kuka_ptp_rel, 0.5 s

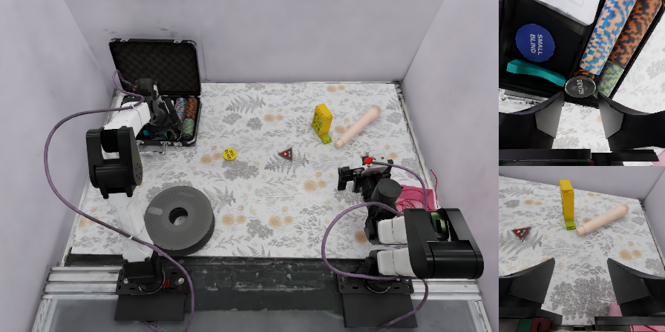R joints 0 77 2 66 -7 -6, 320 -290 95, 98 11 -15, 13 -99 9, 91. L joints 4 122 93 -31 4 -23, 494 310 56, 49 -5 -87, 36 -90 25, 60. Camera -181 22 943, 51 1 -86, 0 -100 -2

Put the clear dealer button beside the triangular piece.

L: PTP_REL {A1 -0.02, A2 -0.18, A3 -0.54, A4 0.50, A5 -0.03, A6 -0.37}
L: GRIP(59.5)
